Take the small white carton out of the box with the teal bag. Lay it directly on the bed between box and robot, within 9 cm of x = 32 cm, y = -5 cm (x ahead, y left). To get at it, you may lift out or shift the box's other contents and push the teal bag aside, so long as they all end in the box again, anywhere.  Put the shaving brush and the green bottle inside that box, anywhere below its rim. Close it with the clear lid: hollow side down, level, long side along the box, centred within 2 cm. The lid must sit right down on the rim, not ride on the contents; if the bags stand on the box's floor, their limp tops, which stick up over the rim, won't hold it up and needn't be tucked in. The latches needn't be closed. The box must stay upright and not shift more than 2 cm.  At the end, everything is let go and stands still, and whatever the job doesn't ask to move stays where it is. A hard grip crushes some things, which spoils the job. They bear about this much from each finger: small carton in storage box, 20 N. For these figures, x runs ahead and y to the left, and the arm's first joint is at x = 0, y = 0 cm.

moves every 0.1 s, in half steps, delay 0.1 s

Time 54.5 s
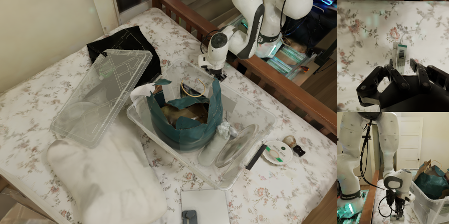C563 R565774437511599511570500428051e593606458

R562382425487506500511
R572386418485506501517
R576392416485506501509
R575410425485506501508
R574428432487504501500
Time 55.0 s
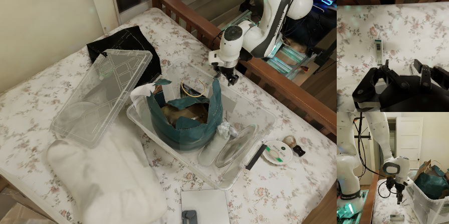C563 R574755420510599502564495424070e613596465

R571442440487504501500
R573454444488504499500
R575460443488506499500
R578464441490508498500
R560474459493506499500
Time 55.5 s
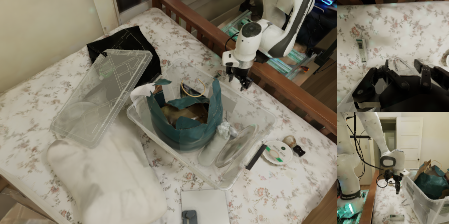C563 R586746407508599493563490423071e627594470

R560476459493508499500
R563478455491508500500
R571476445488508499500
R557480456491506500500
R557478451491508500500
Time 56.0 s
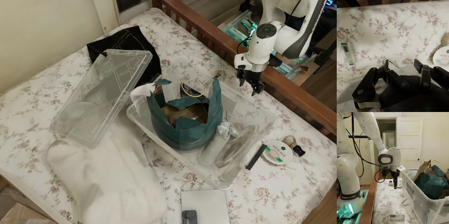C563 R597743398508599488560486421071e632593472

R559476446489508501500
R565474436489510501500
R554478446491508500500
R551480449491506500500
R545482455491506500500
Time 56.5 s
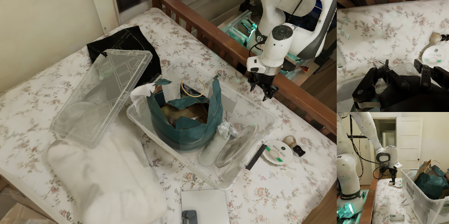C563 R607739388505598483557483420071e636593473

R543484455490506498500
R543486460492506497500
R538488464492506497500
R532490470495506498500
R525494477496504497500
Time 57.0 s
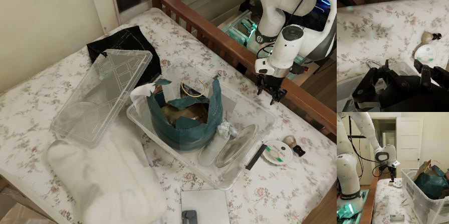C563 R613737382504598479556480419071e637594473

R521496479
R519496480496502497500
R521496479
R523496478496504497500
R525496477
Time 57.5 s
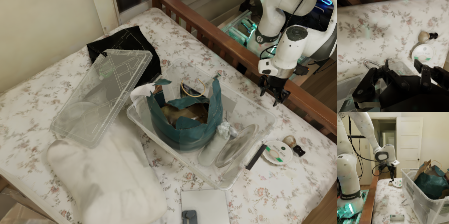C563 R615736380504597478555479419071e638594473

R520498482
R517500485
R513502490
R511502490
R511502490
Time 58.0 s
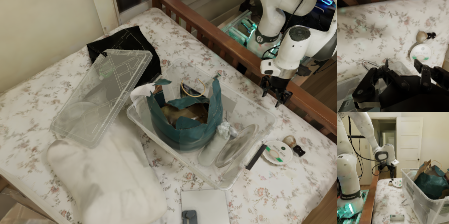C563 R617735379504597477554479419071e638594473

R511502490
R509502491
R506502493
R503502496
hold
hold
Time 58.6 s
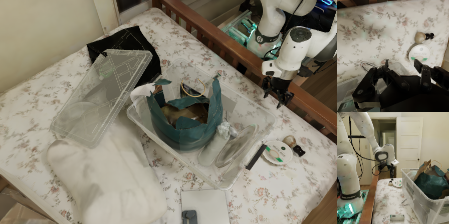C563 R618735378505597477553478418071e637594472

hold
hold
hold
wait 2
R503502496499492503500
R507504492501486502500
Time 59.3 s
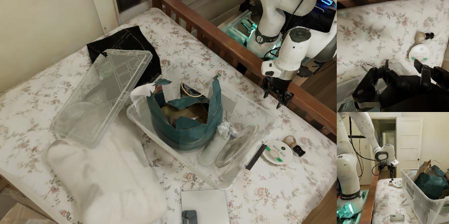C563 R618735378505597477553478418071e637594471

R519512480502474504500
R529520469503462505500
R539528460505452506500
R542534454506446508500
R543536451506444508500
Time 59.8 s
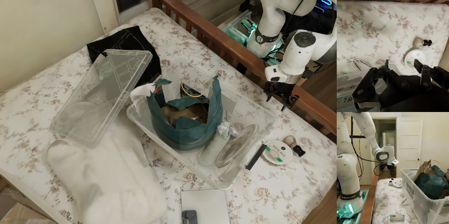C563 R623737374506597478568480429071e635594467

R544538448505442506500
R544538448505444506500
R547538449505444506500
R545538450507444506490
R545538450508444507490
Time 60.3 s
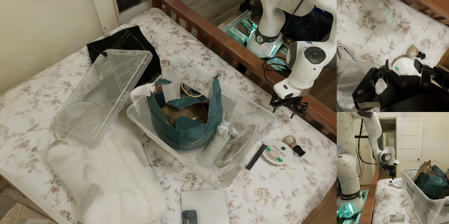C563 R632743364508598483591486461068e625597455

R544538453508444507493
R543540455511444508500
R541540456511442510500
R540540457510442511500
R539540455510440511500
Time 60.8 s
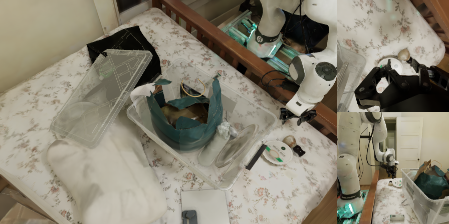C563 R642748355509599489599491494060e619603443

R537542456510440513500
R536542454510440513500
R533542453509440514500
R532542454509442514500
R527540459507446514500
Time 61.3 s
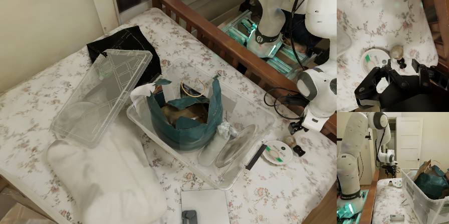C563 R650752348508600494597494525060e617609433

R520536467506456513500
R513532472506462513500
R507528477506468513500
R502524481506472513500
R499522485503474512500
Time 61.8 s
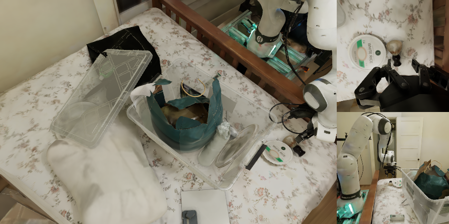C563 R656756342506600498588496547060e617615426

R498520486503476512500
R494518492503482512500
R494518492503482512500
R496518491503482512500
R495516494503484512500
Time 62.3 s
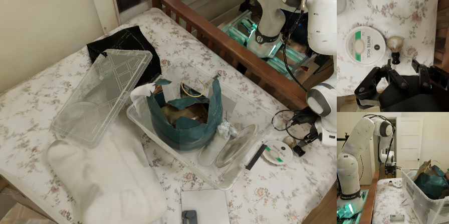C563 R659758339505600499582497557060e617618423

R491516495503488512500
R487514500503490512500
R485512501501492511500
R484510503501494511500
R484510503501494511500
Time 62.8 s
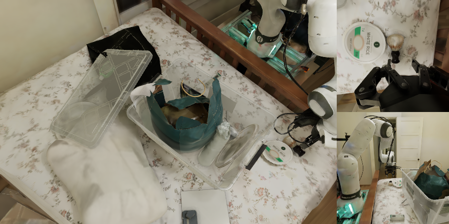C563 R659759338504600499580497560060e618620421

R488508503502496508500
R493504503501498506500
hold
hold
hold
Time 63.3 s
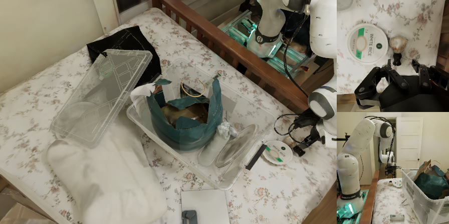C563 R658760339500600500578500562060e619620421

hold
hold
R502506499
R501514497
R503538492
R506560489
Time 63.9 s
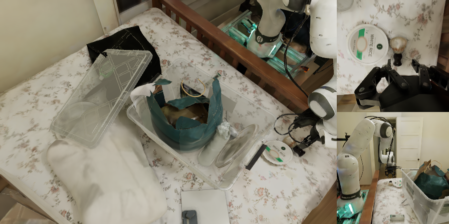C563 R657760339499600500579501561060e619620420

R509554487
R513558485
R514554482497502495500
R511550481497502495500
R510540484
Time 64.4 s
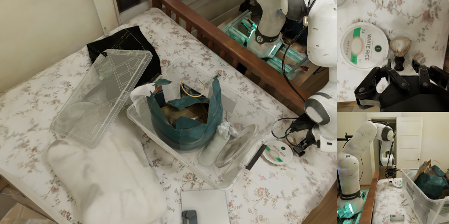C563 R657770338498600502579500561060e620626416

R509534487
R510530489
R511528490
R511526490
R509524491
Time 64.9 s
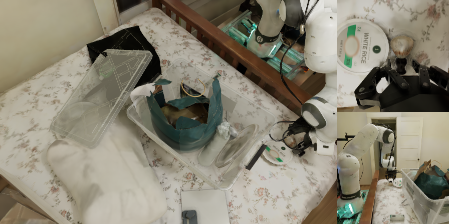C563 R657775338499600502579500561060e620630413

R509524491
R509524491
R509520491
R510514493
R510510493496502497460
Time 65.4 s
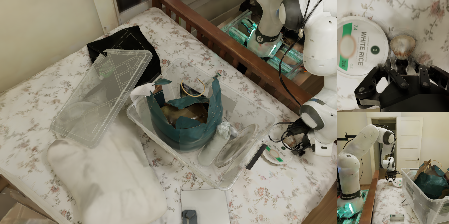C563 R657778337499600502579500561060e620632412

R508506494496502497460
R508504494496502497460
R508504494496500497460
R506504495496500497461
R505504497496500497463
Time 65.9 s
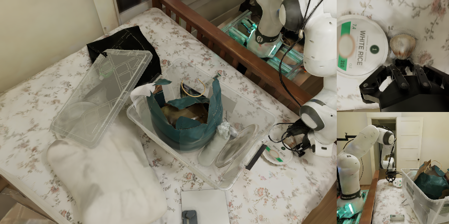C563 R658778337499600501580500560037e621632411

R504504498499500498463
R503504501499500498463
R502504504
R502504504
R502504504
R502504504
R502504504
R502504504
R502504504
R502504504
R502504504
